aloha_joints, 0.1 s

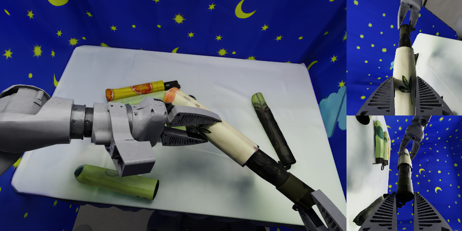R joints -136 -23 -9 -143 -92 -8 -33, 252 -106 195, 95 30 -1, 2 -2 100, 43. L joints 45 65 13 -101 -4 -57 -49, 402 77 201, 11 -91 -39, -37 33 -87, 55. Camera 243 165 578, 46 -3 -89, -2 -100 2
[0.786, 1.137, 0.223, -1.764, -0.063, -0.991, -0.847, 0.46, -2.372, -0.401, -0.162, -2.496, -1.599, -0.144, -0.576, 0.36]

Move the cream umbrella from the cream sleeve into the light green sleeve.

[0.697, 1.122, 0.279, -1.656, -0.100, -1.056, -0.897, 0.28, -2.490, -0.444, -0.063, -2.469, -1.517, -0.135, -0.711, 0.17]
